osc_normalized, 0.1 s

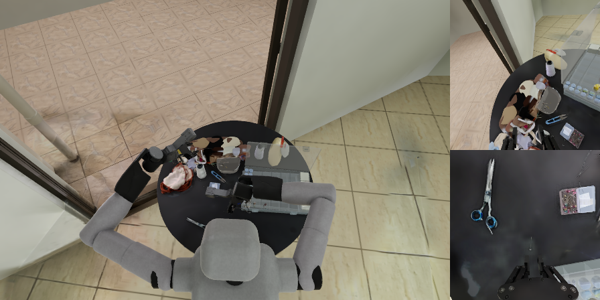R 343 13 72, 5 19 -98, 96 -26 0, 15. L 548 186 308, 60 -48 -64, -76 -59 -27, 39. Camera -106 22 1327, 53 1 -85, 1 -100 -1

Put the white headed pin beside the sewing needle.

[0.002, 0.004, -0.007, 0.001, 0.001, -0.019, 0.54, 0.000, 0.000, 0.000, 0.000, 0.000, 0.000, -0.11]
